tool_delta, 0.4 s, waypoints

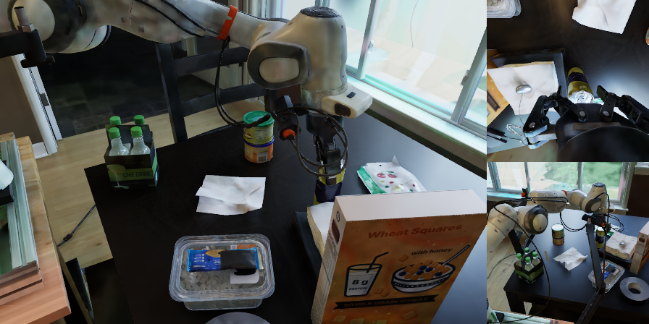R 185 482 635, 15 99 -1, -4 2 100, 86. Camera 602, 0 58 81, 100 0 0

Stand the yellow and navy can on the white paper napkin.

R492501504499498499460
